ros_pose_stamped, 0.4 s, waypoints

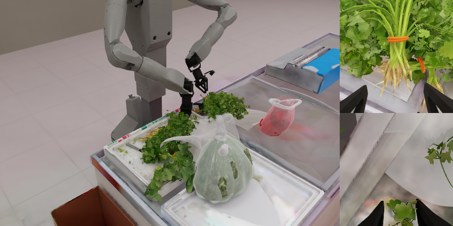R 507 -128 18, 13 -10 -99, 60 -78 16, 40. L 446 103 101, 59 7 -80, 47 -84 28, 68. Base. Camera 1555 -1197 1082, -62 55 -56, 67 75 0
right_pose: {position: {x: 0.5074, y: -0.1277, z: 0.0178}, orientation: {x: 0.943, y: 0.323, z: 0.047, w: 0.070}}
right_gripper: {position: 0.0400}
left_pose: {position: {x: 0.4465, y: 0.1033, z: 0.1014}, orientation: {x: 0.908, y: 0.280, z: 0.307, w: 0.057}}
left_gripper: {position: 0.0676}
base: {forward: 0.0000, left: 0.0000, turn_left: 0.000}

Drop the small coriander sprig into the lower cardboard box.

right_pose: {position: {x: 0.5083, y: -0.1281, z: 0.0154}, orientation: {x: 0.942, y: 0.324, z: 0.047, w: 0.070}}
right_gripper: {position: 0.0397}
left_pose: {position: {x: 0.4462, y: 0.1035, z: 0.1012}, orientation: {x: 0.908, y: 0.279, z: 0.307, w: 0.057}}
left_gripper: {position: 0.0677}
base: {forward: -0.0002, left: -0.0001, turn_left: 0.000}
